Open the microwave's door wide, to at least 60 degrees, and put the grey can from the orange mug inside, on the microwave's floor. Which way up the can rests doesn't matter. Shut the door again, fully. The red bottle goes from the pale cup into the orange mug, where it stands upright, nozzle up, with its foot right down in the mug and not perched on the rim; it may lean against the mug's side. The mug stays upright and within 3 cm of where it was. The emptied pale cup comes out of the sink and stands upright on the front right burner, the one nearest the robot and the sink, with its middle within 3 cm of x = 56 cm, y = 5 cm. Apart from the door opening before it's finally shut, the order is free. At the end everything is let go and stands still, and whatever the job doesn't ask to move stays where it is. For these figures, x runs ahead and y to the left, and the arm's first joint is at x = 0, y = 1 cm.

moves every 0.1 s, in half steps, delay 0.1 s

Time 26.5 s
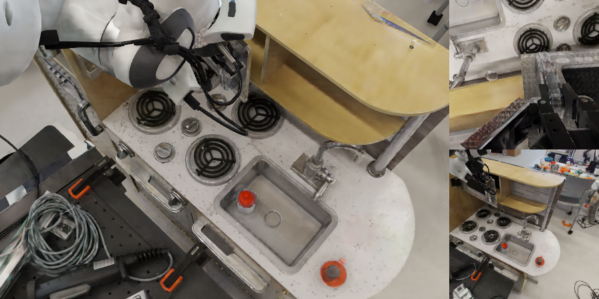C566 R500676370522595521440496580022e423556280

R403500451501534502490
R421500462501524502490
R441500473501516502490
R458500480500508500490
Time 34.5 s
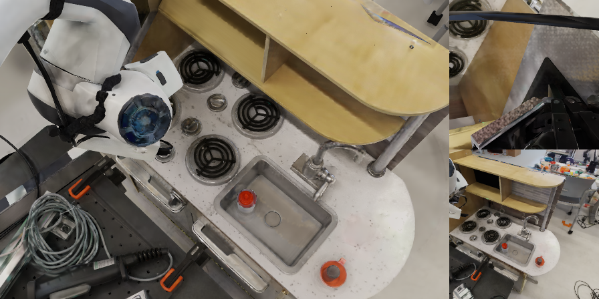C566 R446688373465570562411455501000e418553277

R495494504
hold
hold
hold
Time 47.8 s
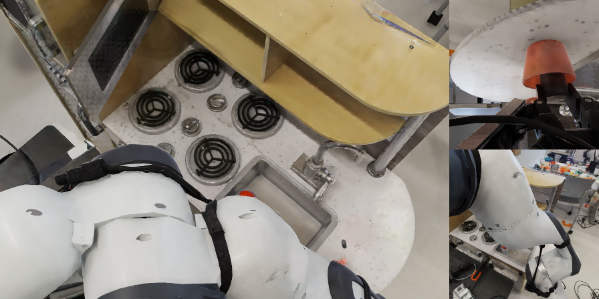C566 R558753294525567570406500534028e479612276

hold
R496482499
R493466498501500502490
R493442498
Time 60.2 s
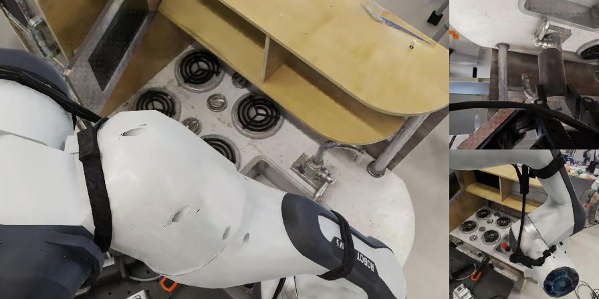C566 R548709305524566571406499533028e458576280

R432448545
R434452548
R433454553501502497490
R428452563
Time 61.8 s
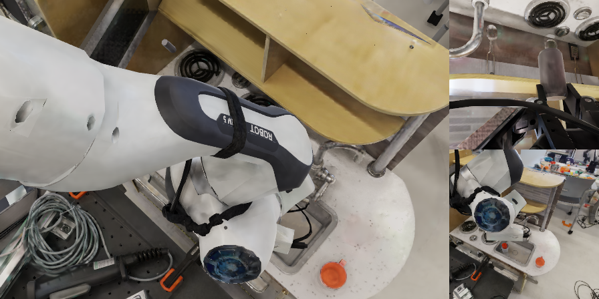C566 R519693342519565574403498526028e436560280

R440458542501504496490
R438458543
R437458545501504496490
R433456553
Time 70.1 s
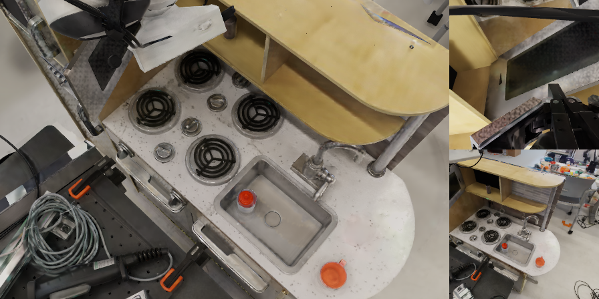C566 R461656384472586543416500445001e413551270

R411484503496476495498
R428484504497482497498
R424488505497480497498
R420492505497478497498
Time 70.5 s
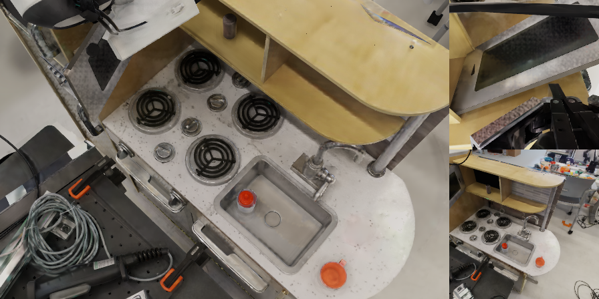C566 R449655384469588537423500436001e411550268

R411496505496476495498
R430526505499482496498
R451552505499488498498
R478548505
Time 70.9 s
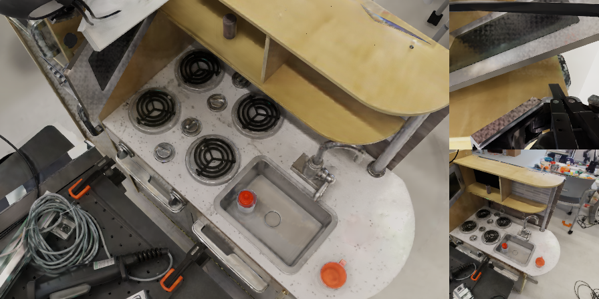C566 R437657384466589530431498428001e409550268

R506560506503500497498
R525568511505502496498
R550556505503508495498
R573538498502512493498
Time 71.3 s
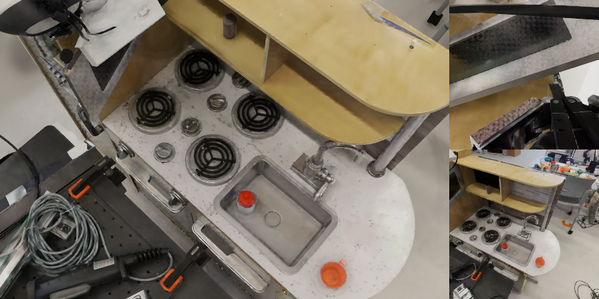C566 R436665381468590528431497427001e410550269

R582518495502514493498
R593508489499520490498
R600504485494524489498
R591504488494526489498
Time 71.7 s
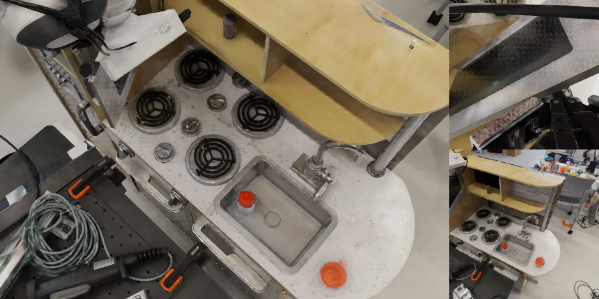C566 R447668378472592528426498433001e411551271

R585500496493534490498
R585498504493542490498
R585498509491548490498
R586496513491550490498
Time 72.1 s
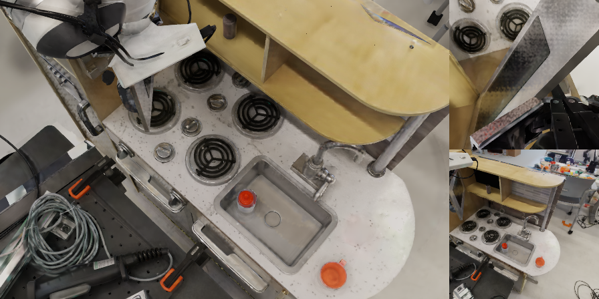C566 R459669374482595526413498450001e413551270

R585498517491552492498
R587500523493554492498
R586506532496554493498
R585510538498554494498
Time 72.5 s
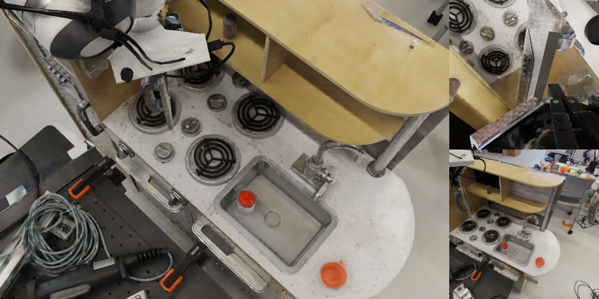C566 R468668373491597524404498473001e413551270

R582512541499554496498
R585514542501554497498
R583514545503554497498
R584514547505554496498
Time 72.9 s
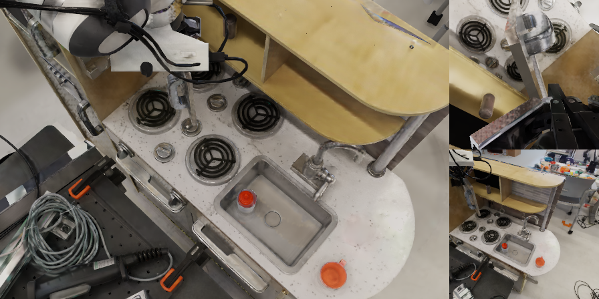C566 R478668375500597524400499504001e416552274

R581514550508554493498
R578514553512552492498
R574514554516550491498
R570516555518548490498
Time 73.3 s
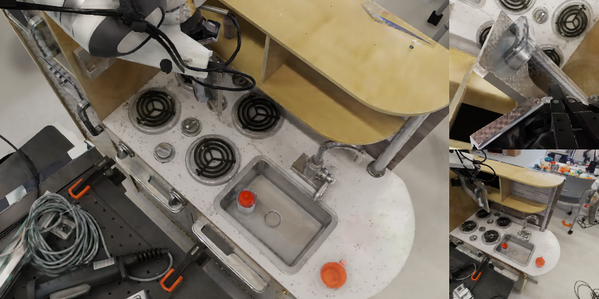C566 R486669378508596526404500529001e418554278

R566516555518544490498
R564516555515538489498
R559514555513530489498
R554514552513524489498
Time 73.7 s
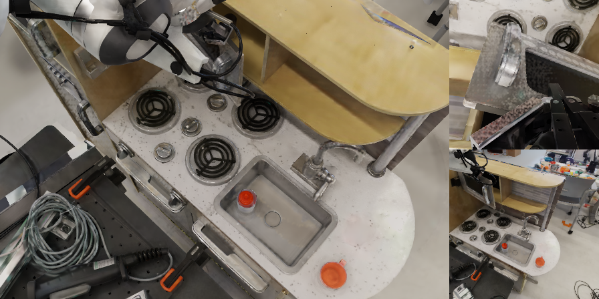C566 R493671382517594531413499550001e420555282

R544510545510516491498
R540510542508514491498
R537508539508512491498
R535506539508510491498
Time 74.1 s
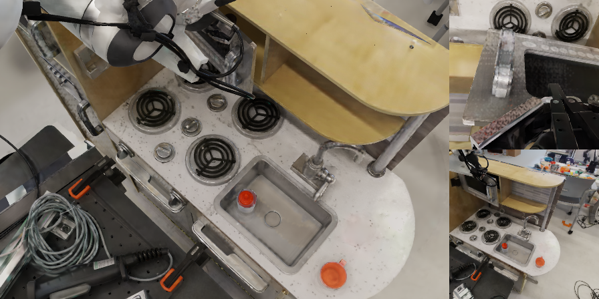C566 R497673385522592533418499558001e421557286

R535506539507510489498
R537508537505510490498
R537508539507510489498e514522538
R532508536506508492498e513520534
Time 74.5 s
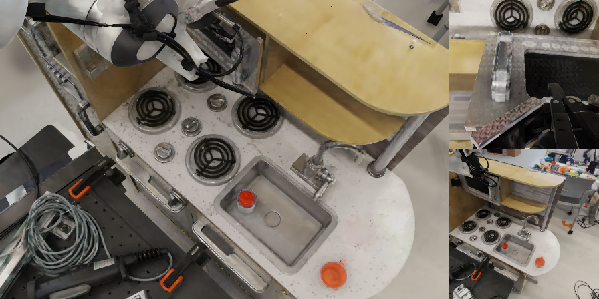C566 R499673387525591533421499562001e421558288

R529506531504504492498
R525504526505502494498
R523502526505500494498
R522502524505500494498
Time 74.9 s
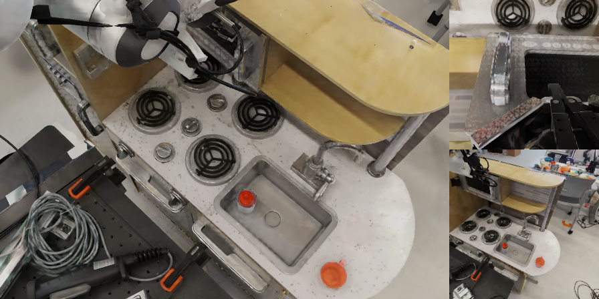C566 R500674388527590533423499564001e421559290

R521502525503500495498
R517504522
R514504517
R511498513
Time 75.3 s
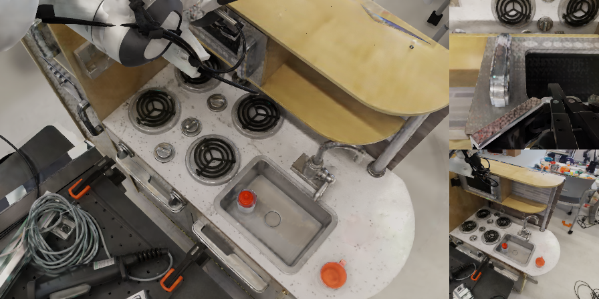C566 R502674390528590534423500564001e422560291

R510492512
R507488510
R507486510
R507486510
R507486510
R507486508
R507486508
R507486508
R507486508
R495494483500502500498
R480504458495502504498
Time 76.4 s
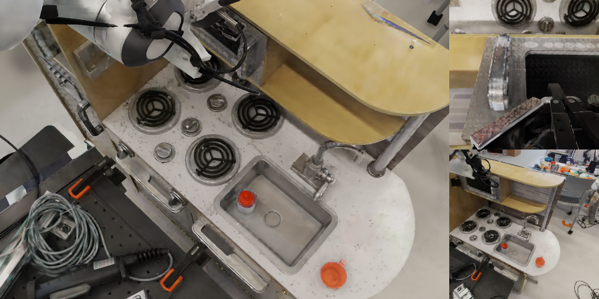C566 R502676390528590533423500564001e422561292

R466512433492504507498
R466512433492502507498
R450518409488504510498
R436518392486504515498
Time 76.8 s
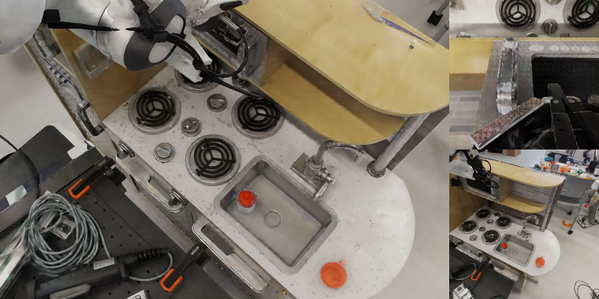C566 R503677387529590532424501565001e422560292

R425520377485504517498
R428514393486502517498
R439524393487504519514
R448540390485506519512
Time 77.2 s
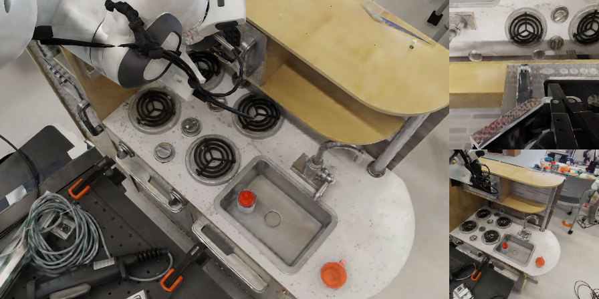C566 R500679378526593527426502567001e421558288

R458550387483508520512
R481560395484510522515
R502562407486510521514
R504554427490508520514
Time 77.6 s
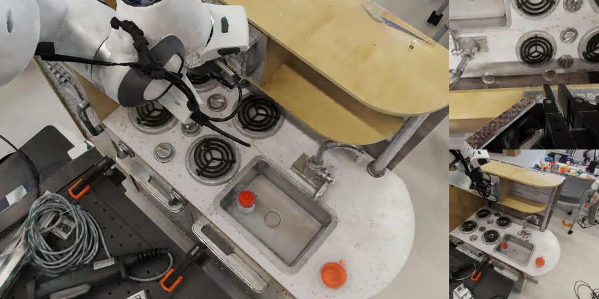C566 R500685367522595520429502570019e422558286

R504566432488506521517
R501578437488506521514
R503586436486506521514
R505590436486506521516
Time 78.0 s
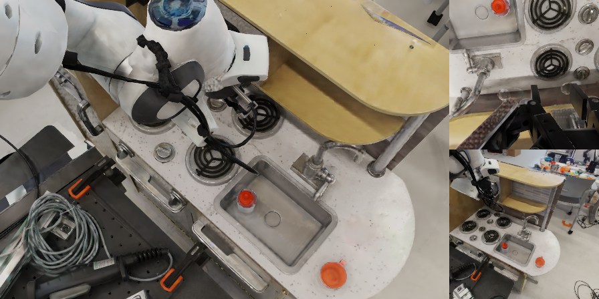C566 R505693358518597515433501574040e426560288

R505592436486508521514
R505592436486508523514
R502592441488506523512
R500594446488504521510
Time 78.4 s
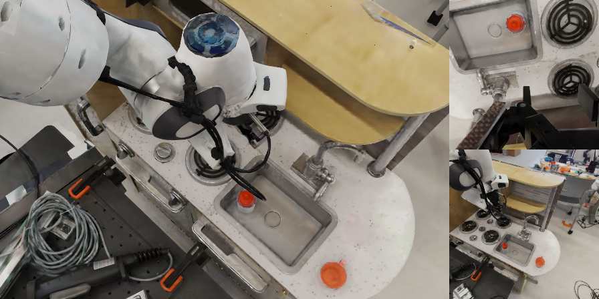C566 R510705349513599508437502578055e432565293

R496596449490504520510
R488572462493502517500
R484576469495502516500
R485578471497500516500
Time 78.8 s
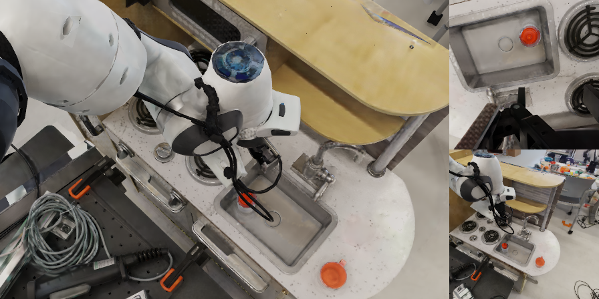C566 R514717343508600503439503580065e439572298

R486588469496500514500
R485572471497500511500
R486578475499500509505e539542511
R485582480501500508505
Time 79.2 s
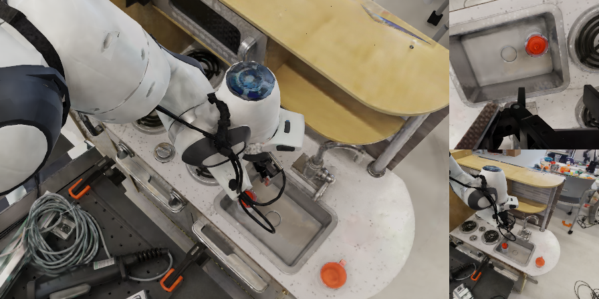C566 R516728340505600501440502580065e445579301

R486584481501498508505
R487574479500498506500
R485564478500498506500
R478554478498498507500
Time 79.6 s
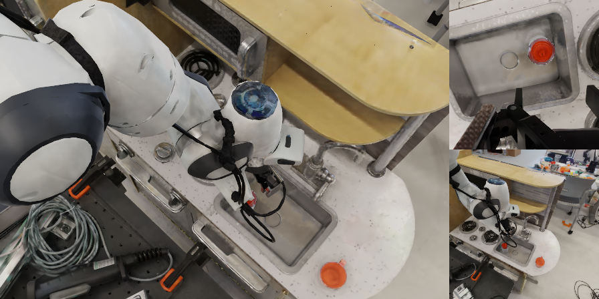C566 R517739339504600501441501581070e451586303

R474544477498498507500
R472536477498498507500
R472530479500498506500
R472526479500498506500
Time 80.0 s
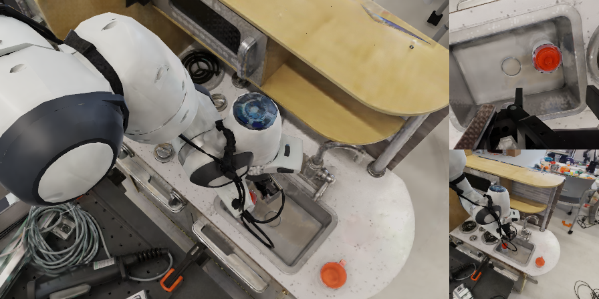C566 R516745338503600500441502581070e454591304

R472522479500498506500
R472522479500498506500
R472520479500498506500
R473518481500498506500
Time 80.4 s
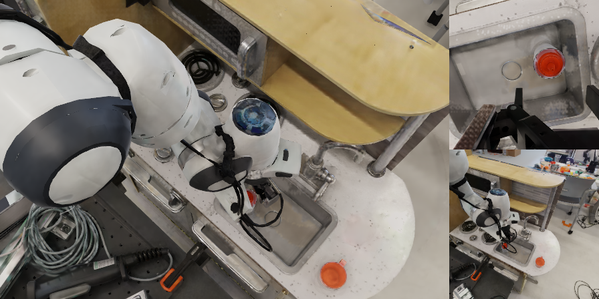C566 R516748337503600500441502581070e455593305

R475514481500498506500
R476508483500498506500
R476506484500498506500
R474504485500498506500
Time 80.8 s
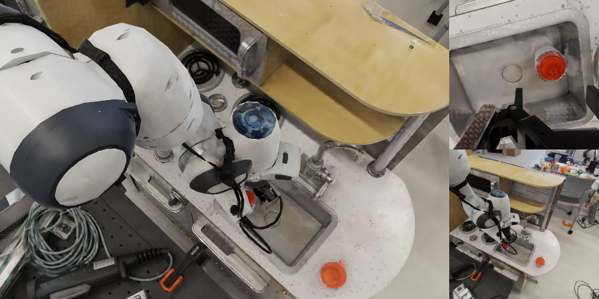C566 R516750336503600500441502581070e456594305

R474502485500498506500
R472502486500498506500
R474502485500498506500
R476500484
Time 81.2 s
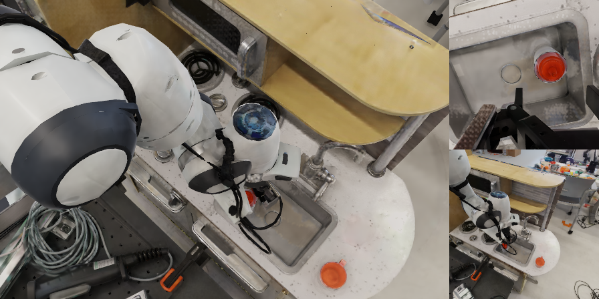C566 R515751336502600500441501581070e456594305

R481498487
R489494491
R494490495
R497490499
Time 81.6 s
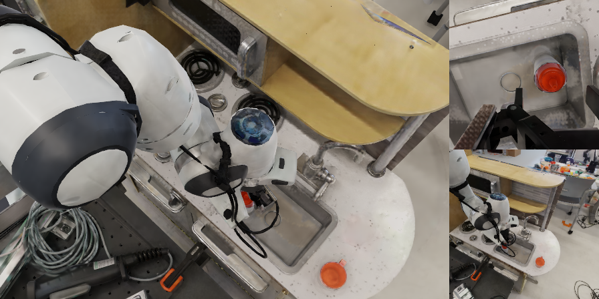C566 R513752334500600500440500580070e456594305

R498488501
R496490501
R496490501
R497494499
R497496499
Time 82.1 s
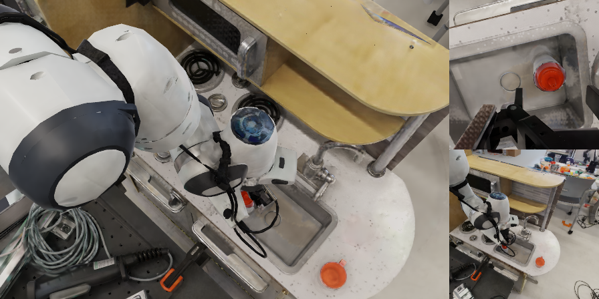C566 R513751335500600500440500580070e456593304

hold
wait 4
R509514510
R516526516501500497500
R516542518501500497493
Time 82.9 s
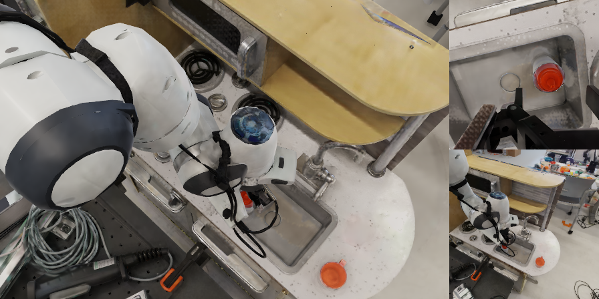C566 R512750334500600500440500580070e455593304

R516554518501500496493
R519556515501500496493
R518558509
R517554507
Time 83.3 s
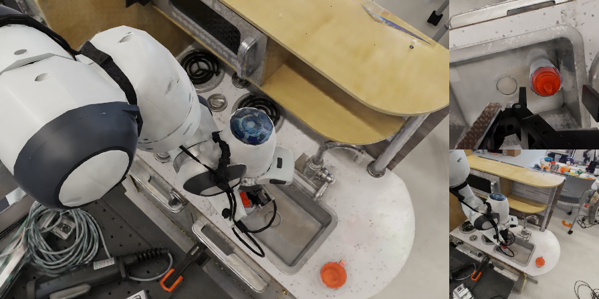C566 R511753335499600500440499580063e456595305

R517550507
R517546507501500496500
R517542507
R517542507
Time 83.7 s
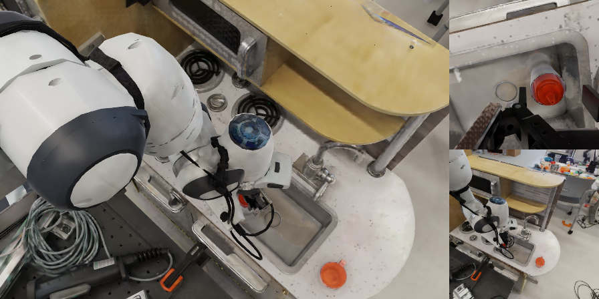C566 R511757334498600500440499580063e457598306

R517540507
R517536507
R519532509
R520528510
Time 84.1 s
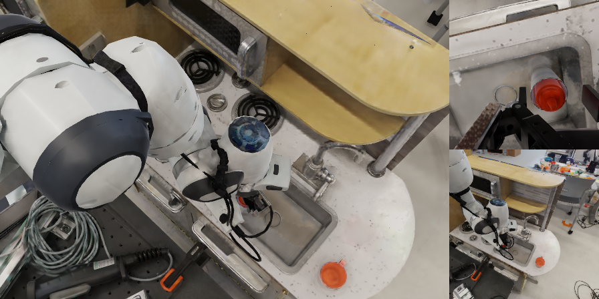C566 R510759334498600499440499580063e458599306

R520526510
R520526510
R520526510
R517524507
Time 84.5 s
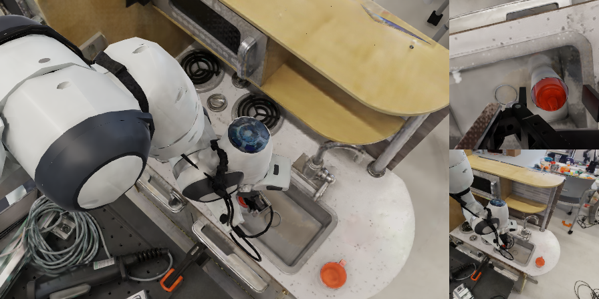C566 R511760334499600500440499580063e458600306

R512520505
R508512504
R503502503
R501496502
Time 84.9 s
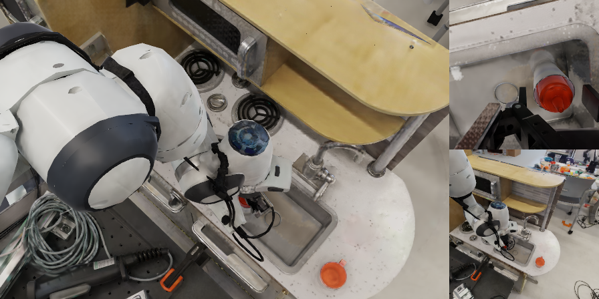C566 R512763335501600500440500580063e459603307

R498492501
R497492499
R497492497
R497492497
R497492497
R495492497
R496492499
R496492499
R495494497499500503460
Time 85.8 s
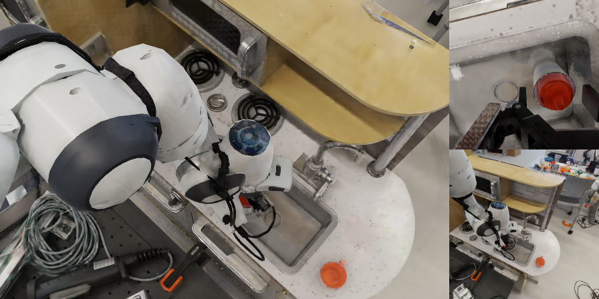C566 R513763336501600500440500580063e459604307

R495494497499500503460
R492496496499500503460
R492498494499500503460
R492498496499500503466
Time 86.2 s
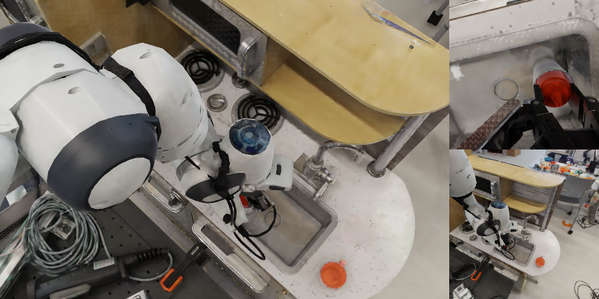C566 R513763336501600500440500580032e459603307

R495500497499500503468
R497500499498500501468
R500500500500500500468
hold
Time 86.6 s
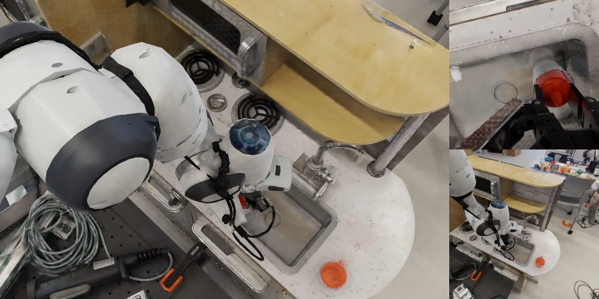C566 R512762335500600500440500580031e459603307

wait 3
R499486496
R496472493498500501490
R496456493
R496446495
R498436494
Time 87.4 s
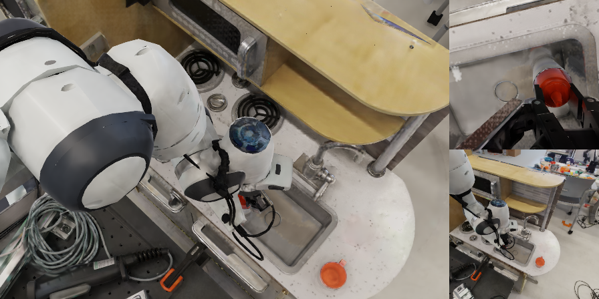C566 R512759335499600500440499580031e458600306

R499434496
R496422495
R494414494
R494404494
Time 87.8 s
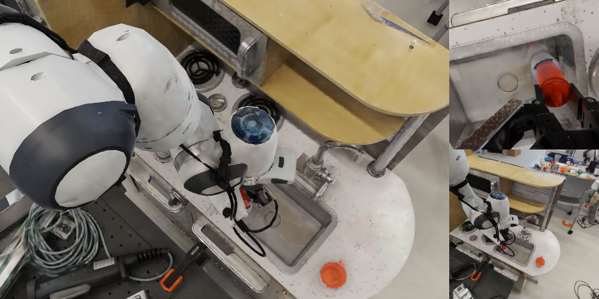C566 R512750335499600500440499580031e455592304

R496396495
R496424495
R498454494
R500482494
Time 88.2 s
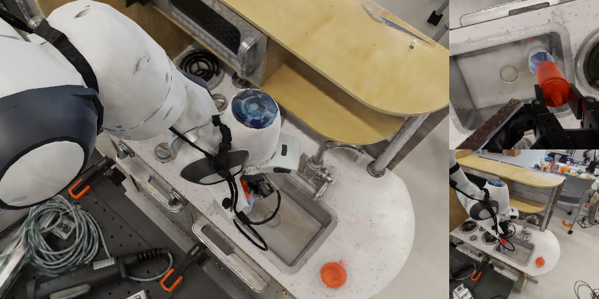C566 R512736335499600501440498580031e450583301

R502500493
R506506494
R508506498
R509504501
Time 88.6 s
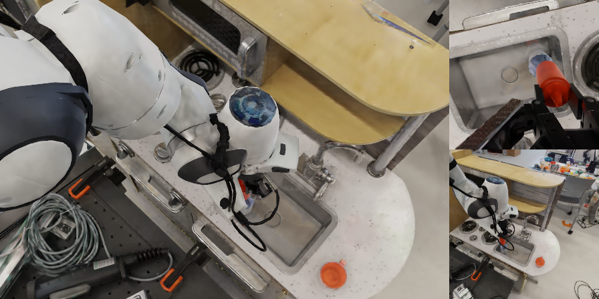C566 R511735334499600500440499580031e448580300

R507504502
R505506503
R505506503
R505506503
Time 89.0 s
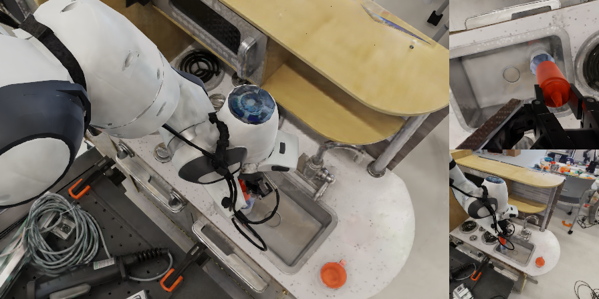C566 R511734334499600499440500580031e448580301

R505506503
R508504504
R508504504
R508502504
R506502505
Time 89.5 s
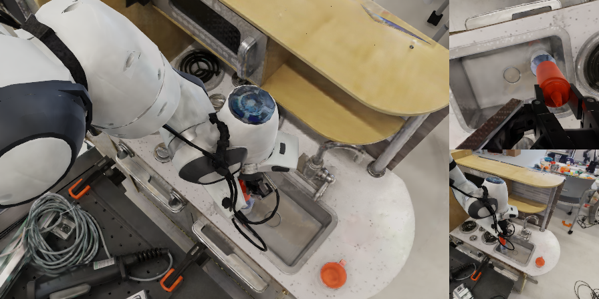C566 R511735334499600499440500580031e448581301

R503502503
hold
hold
hold
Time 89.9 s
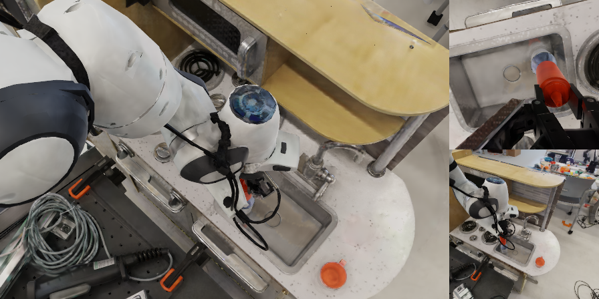C566 R512735334499600499440500580031e449581301

hold
R521494479
R542490460
R548490453
R559488441
R562488436501500504490
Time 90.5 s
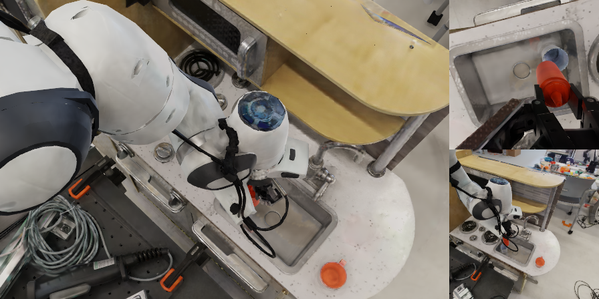C566 R517734330501600499442502581031e450581299

R565488433
R547492449
R547494449501502504490
R549496449501504504490
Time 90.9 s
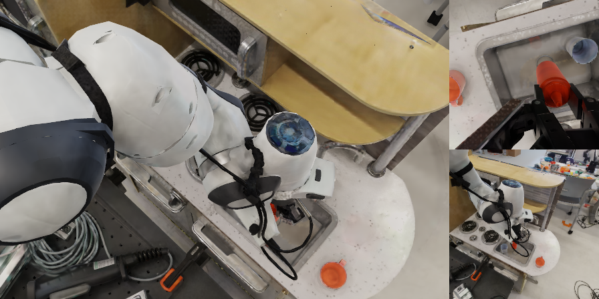C566 R527733321502600499444502583031e454582295

R555496441499506504490
R546498452500504506490
R549500449502508506490
R553502448502510506490
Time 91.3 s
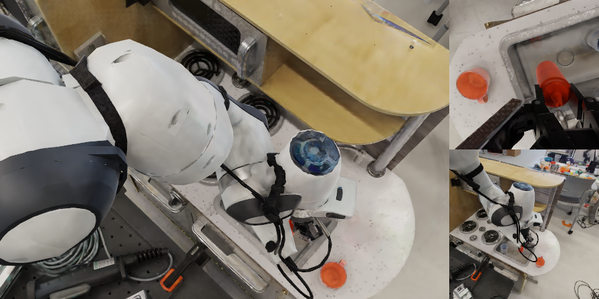C566 R536732311502600498449502586031e458583291

R559502441502514506490
R546502454504512505490
R550504453504516505490
R549506455504520505490
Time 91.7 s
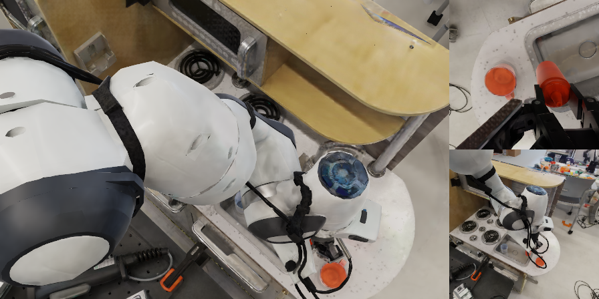C566 R543732303502600498454503589031e461585289

R551508455504524505490
R547508462506524505490
R541508470506522505490
R531508478508520504490
